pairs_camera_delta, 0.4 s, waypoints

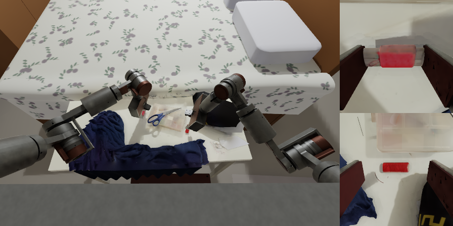R 100 44 824, -29 40 87, 29 -83 48, 63. L -156 -3 932, 0 51 86, -28 83 -49, 50. Base. Head 0 60. Camera 827, 0 -51 -86

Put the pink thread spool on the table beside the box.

R: position x=+0 y=+0 z=+0 rotation rx=+0.0 ry=+0.0 rz=-0.1 grip=-1 | L: position x=+1 y=+0 z=+2 rotation rx=+0.4 ry=+0.1 rz=-0.3 grip=-41 | base forward=+0 left=+0 turn_left=+0.0 | head pan=+0.0 tilt=-0.1
